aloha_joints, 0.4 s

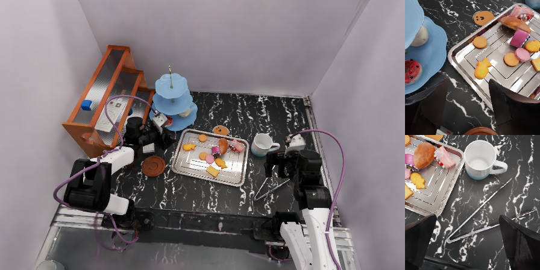R joints 3 33 41 -41 -9 -5, 215 -271 207, 82 19 -53, 22 -98 0, 91. L joints -5 80 34 20 40 17, 352 172 134, 63 -70 -33, -74 -67 1, 62. Camera -198 8 973, 56 2 -83, 7 -100 2
[-0.081, 1.394, 0.590, 0.349, 0.697, 0.300, 0.68, 0.051, 0.570, 0.711, -0.714, -0.154, -0.086, 0.99]

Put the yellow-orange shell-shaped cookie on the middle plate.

[-0.142, 1.657, 0.877, -0.059, 0.907, 0.700, 0.54, 0.051, 0.570, 0.711, -0.714, -0.154, -0.086, 1.00]
